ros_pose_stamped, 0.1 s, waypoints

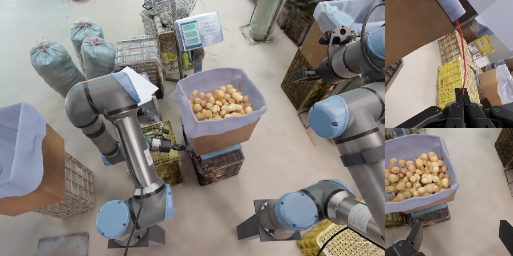R 370 -361 1202, 48 2 -88, 1 -100 -2, 88. L 397 46 647, -4 -96 -28, -49 -23 84, 2. Camera -110 25 1754, 50 0 -87, -4 -100 -3
right_pose: {position: {x: 0.3700, y: -0.3613, z: 1.2018}, orientation: {x: -0.968, y: -0.002, z: -0.249, w: 0.010}}
right_gripper: {position: 0.0876}
left_pose: {position: {x: 0.3967, y: 0.0456, z: 0.6469}, orientation: {x: 0.772, y: -0.212, z: 0.137, w: 0.583}}
left_gripper: {position: 0.0017}

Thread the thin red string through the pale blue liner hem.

left_pose: {position: {x: 0.3909, y: 0.0449, z: 0.6598}, orientation: {x: 0.774, y: -0.154, z: 0.065, w: 0.611}}
left_gripper: {position: 0.0000}
